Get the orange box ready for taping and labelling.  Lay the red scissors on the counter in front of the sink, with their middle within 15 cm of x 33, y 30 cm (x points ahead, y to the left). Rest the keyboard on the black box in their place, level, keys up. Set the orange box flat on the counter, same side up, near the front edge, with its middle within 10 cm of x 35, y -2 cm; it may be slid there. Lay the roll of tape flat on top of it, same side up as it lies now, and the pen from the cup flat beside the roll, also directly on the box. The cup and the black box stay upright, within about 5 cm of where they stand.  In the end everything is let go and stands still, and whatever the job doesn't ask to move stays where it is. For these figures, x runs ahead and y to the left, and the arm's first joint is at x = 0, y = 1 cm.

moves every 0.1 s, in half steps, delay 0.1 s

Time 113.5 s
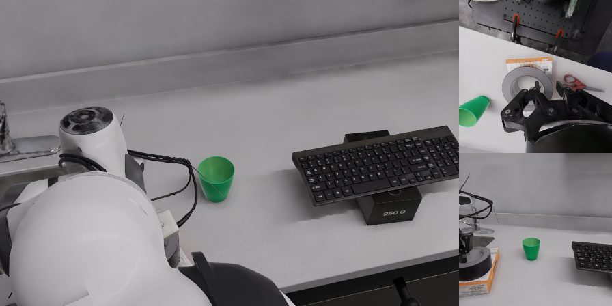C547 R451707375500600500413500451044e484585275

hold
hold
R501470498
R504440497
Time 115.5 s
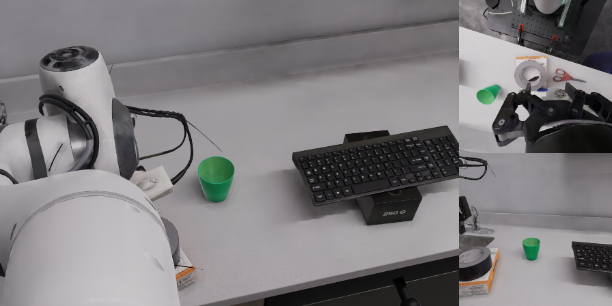C547 R451684376500600500413500450082e487589265

R503506499
R503504499
hold
hold
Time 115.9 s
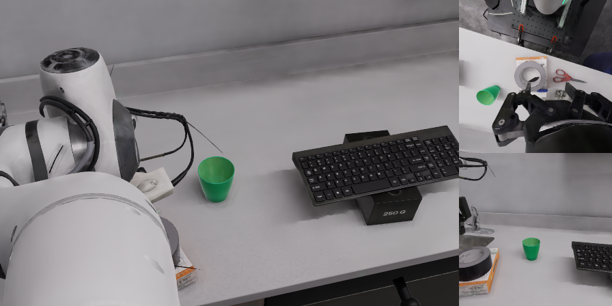C547 R451684375500600499413500450082e487589264

hold
hold
hold
hold
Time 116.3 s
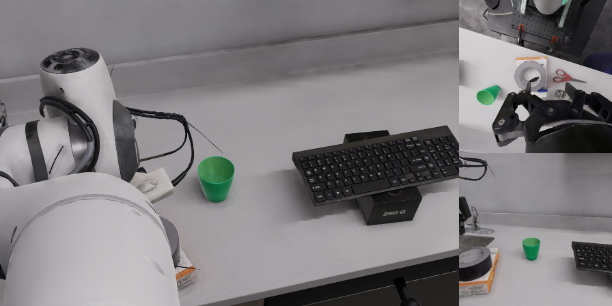C547 R451684375500600499413500450082e487589264

hold
hold
hold
hold
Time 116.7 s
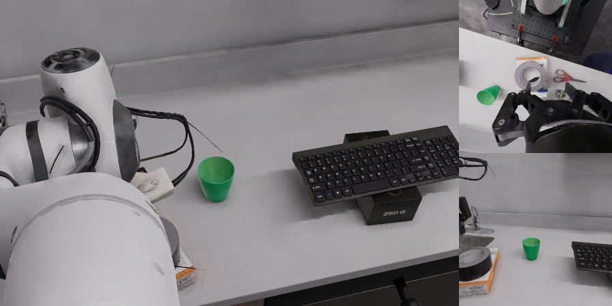C547 R451684375500600499413500450082e487589264

hold
hold
hold
hold
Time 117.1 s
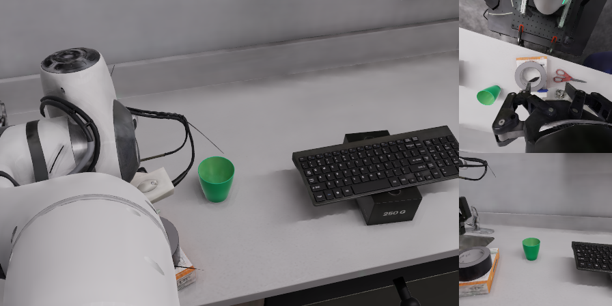C547 R451684375500600499413500450082e487589264

done
